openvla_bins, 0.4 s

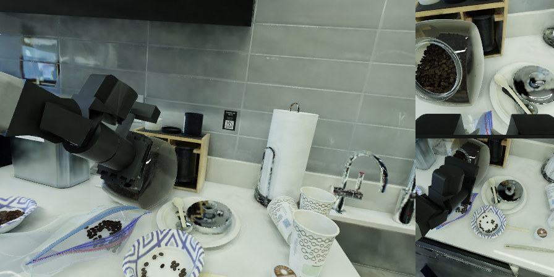R -159 102 443, 14 36 92, 95 22 -23, 15. Camera 342, 11 -97 -20

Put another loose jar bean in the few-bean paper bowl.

102 102 152 143 111 122 53
